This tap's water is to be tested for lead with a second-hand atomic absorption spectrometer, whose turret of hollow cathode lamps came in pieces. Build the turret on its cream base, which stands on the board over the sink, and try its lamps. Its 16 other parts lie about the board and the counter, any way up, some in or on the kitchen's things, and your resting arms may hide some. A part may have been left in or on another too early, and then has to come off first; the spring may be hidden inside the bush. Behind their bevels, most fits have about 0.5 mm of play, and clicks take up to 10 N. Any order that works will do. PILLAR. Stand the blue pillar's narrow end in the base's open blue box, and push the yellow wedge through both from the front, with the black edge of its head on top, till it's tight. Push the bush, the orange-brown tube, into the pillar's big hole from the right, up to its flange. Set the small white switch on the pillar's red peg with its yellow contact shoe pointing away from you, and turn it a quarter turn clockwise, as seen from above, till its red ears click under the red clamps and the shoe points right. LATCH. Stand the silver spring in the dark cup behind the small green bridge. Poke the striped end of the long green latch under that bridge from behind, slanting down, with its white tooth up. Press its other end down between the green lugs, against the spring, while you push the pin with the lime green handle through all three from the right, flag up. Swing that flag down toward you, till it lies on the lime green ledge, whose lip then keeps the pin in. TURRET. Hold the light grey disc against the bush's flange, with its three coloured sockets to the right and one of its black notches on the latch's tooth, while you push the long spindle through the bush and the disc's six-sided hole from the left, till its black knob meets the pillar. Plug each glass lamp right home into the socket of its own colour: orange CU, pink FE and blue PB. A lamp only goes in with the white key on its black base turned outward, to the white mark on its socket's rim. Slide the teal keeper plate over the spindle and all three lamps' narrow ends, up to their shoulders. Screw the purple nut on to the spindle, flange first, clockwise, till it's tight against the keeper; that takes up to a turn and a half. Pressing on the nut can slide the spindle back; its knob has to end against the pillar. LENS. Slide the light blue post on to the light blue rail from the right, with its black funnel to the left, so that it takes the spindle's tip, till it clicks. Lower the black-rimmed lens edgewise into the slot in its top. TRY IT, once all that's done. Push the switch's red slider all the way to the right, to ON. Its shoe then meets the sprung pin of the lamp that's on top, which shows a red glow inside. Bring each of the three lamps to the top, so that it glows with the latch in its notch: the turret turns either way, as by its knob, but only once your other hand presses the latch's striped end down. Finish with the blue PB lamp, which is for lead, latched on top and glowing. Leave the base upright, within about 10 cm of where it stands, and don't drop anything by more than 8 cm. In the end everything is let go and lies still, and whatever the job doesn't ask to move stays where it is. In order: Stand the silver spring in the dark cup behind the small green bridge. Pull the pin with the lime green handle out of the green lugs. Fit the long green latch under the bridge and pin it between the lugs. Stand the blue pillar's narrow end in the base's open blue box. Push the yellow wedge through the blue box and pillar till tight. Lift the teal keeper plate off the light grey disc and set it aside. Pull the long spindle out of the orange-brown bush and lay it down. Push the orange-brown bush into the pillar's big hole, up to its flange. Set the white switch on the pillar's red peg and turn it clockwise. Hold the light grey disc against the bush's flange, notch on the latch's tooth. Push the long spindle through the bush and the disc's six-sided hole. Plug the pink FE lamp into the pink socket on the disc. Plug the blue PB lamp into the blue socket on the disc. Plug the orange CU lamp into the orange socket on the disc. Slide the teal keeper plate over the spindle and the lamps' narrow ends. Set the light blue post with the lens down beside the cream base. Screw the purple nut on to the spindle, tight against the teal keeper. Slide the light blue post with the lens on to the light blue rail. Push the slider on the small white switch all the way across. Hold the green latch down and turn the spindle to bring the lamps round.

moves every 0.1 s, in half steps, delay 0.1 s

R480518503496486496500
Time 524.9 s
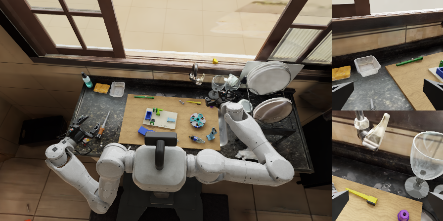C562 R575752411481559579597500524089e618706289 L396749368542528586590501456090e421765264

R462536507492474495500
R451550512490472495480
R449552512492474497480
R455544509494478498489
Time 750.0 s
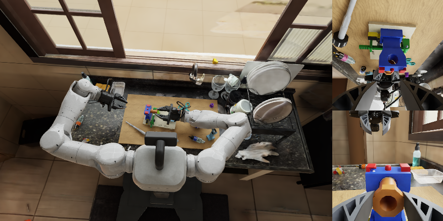C562 R483774394402500518518501598032e593718347 L441754395579562497505499600037e375711320

R496500500
hold
hold
R492500501
R488500501
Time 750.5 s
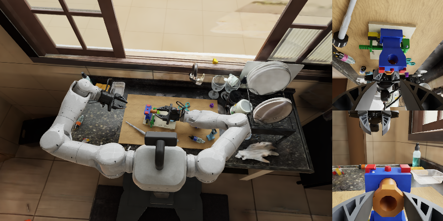C562 R483774394402500518518501598032e593719346 L441754395579562497505499600037e375711320

R488500501
R488500501
R486500501e498512498
R488500501e500514496
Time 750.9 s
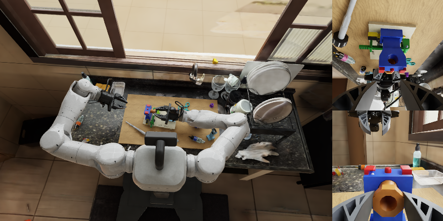C562 R480774395402500518518501598032e592720347 L441754395579562497505499600037e375711320

R494498500
hold
hold
hold
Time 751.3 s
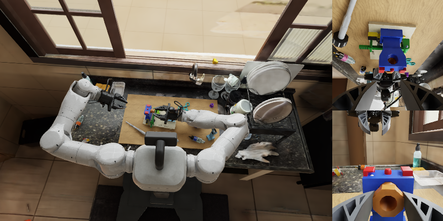C562 R479774395402500518518501598032e592721347 L441754395579562497505499600037e375711320

R494500500
R488500501
R486500501500500502490
R486500501
R484500501
R484500501
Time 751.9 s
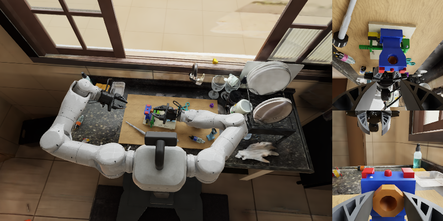C562 R477774395402499518518501598032e591722348 L441754395579562497505499600037e375711320

R490500501
R496500500
hold
hold
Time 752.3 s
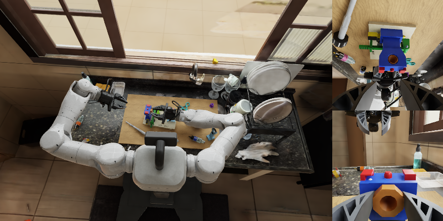C562 R476774395402499518518501598032e590722349 L441754395579562497505499600037e375711319

L498502500498498498500e500500498
L494504500494488494500e495498484
L484508503489474491500e490492467
L470516500483460489500e486486447
L454524499477450490500e485478435
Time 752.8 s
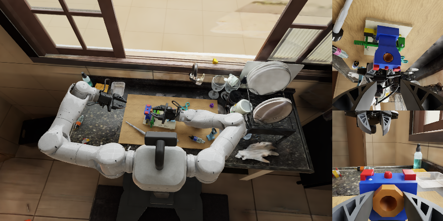C562 R476774395402499518518501598032e590722349 L439754396582557505491504600037e374709315

L436534497473442490500e489468427
L415542494470432494500e492454420
L395552484464426501500e500438420
L379566465456426507500e509424425
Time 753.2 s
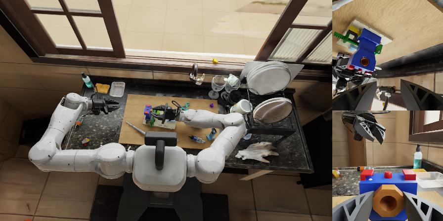C562 R476774395402499518518501598032e590722349 L425759398577555531450523583037e372702301

L368574443453426511500e517414435
L362572422451428518500e526406446
L362568400450432524500e535400457
L373556383448440528500e540400473
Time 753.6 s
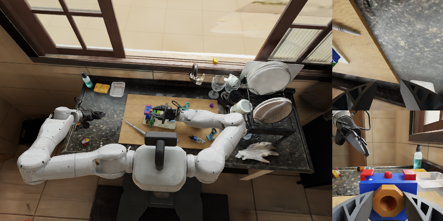C562 R476774395402499518518501598032e590722349 L398773387550574546414536535037e375685288

L387542374448446528500e545406487
L403528373454454527500e546414499
L423516379458464525500e545424507
L442504394463472521500e539440511
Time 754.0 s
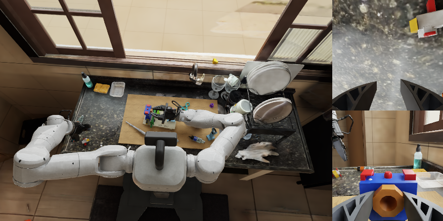C562 R476774395402499518518501598032e590722349 L376780363518594530403523489037e384668285

L460498421473480516500e531456512
L478498451485488509500e519474509
L493500480492496503500e508490505
L500500494
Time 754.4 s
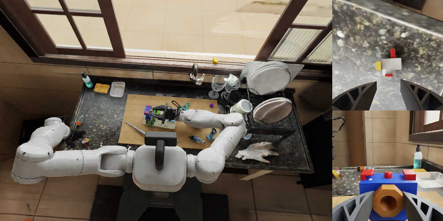C562 R476774395402499518518501598032e590722349 L369780349506598516404510474037e389660287

hold
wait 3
R500498498
R500500498500500500514
R500500500500500500512
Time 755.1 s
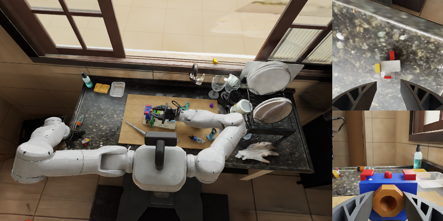C562 R476774395402499518518501598032e589722349 L369780349506599515404510474037e389659287

R500500500500500500510
hold
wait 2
R508500499
R514500497
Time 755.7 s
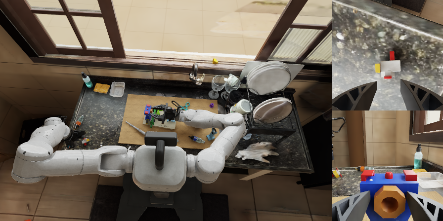C562 R475774395402499518518501598042e590722349 L369780349506599515404510474037e389659287

R518500497
R518500499
R516500499
R514500499e511508487
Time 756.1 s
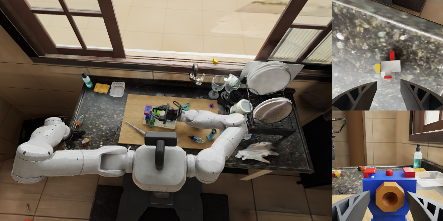C562 R478774395402499518518501598042e591722347 L369780349506599515404510474037e389659287

R510500499e511508489
R510500501 L500500500500500500529
R508500499 L500500500500500500529
R510500499 L500500500500500500518
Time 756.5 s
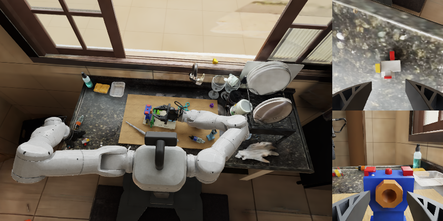C562 R480774395402499518518501598042e593723346 L369780349506599515404510474056e389659287

R510500497
R510500499
R508500497
R508500499
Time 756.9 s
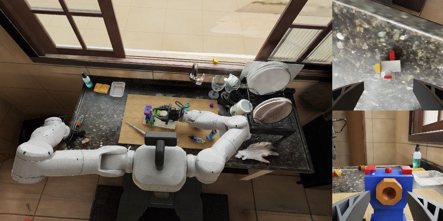C562 R481773394402499518518501598042e594723345 L369780349506599515404510474066e389659287

R510500499
R510500499
R510500499e509508489
R510500499e509508489
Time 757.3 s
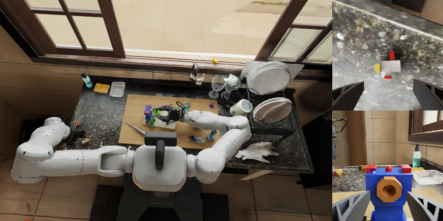C562 R483774394402499518518501598042e595723344 L369780349506599515404510474066e389659287

R510500499
R506500500
hold
hold
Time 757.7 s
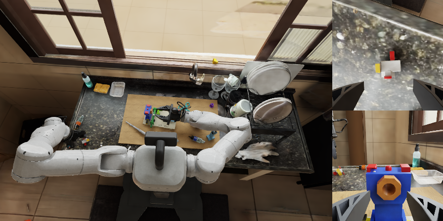C562 R484774394402499518518501598042e596723343 L369780349506599515404510474066e389660287

hold
L500512502502498500500
L500524504502496500500
L502532502
L502530502498496500500
L500528502
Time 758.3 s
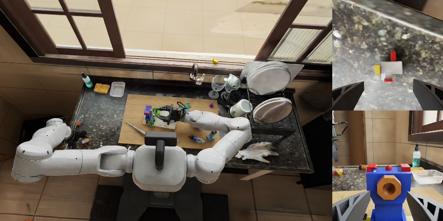C562 R484774394402499518518501598042e596723343 L369785350506598516404511472066e387662288

L500526504500496500500
L500516502
L500514498
L498516500
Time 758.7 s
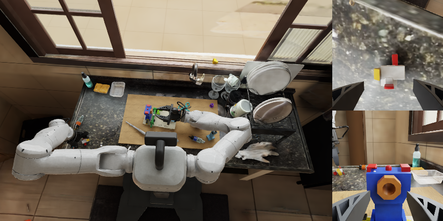C562 R484774394402499518518501598042e596723343 L369789351506598516405511470066e385664290

L500520500
L500516500
L498514500
L498514500
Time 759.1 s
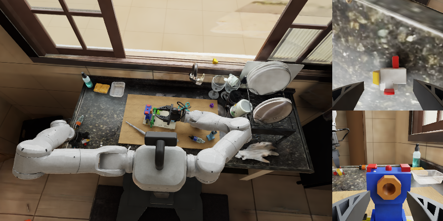C562 R484774394402499518518501598042e596723343 L370792351506598516405511470066e384666291

L498514500
L498512498
L498512498
L498510498
